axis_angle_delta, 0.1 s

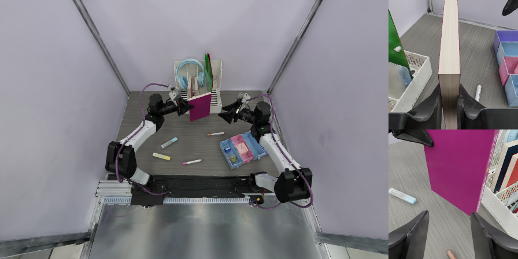R 323 -120 313, 48 88 -2, 88 -48 -2, 45. L 375 43 305, 36 -93 0, -93 -36 0, 12. Camera -167 10 966, 50 2 -86, 0 -100 -3

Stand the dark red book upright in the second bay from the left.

right position: -1.1 -0.2 -4.0; rotation: -0.26 0.19 -0.95 16.8; gripper: 5.0
left position: 1.6 0.4 -0.2; rotation: -0.07 0.09 0.99 16.5; gripper: 0.0
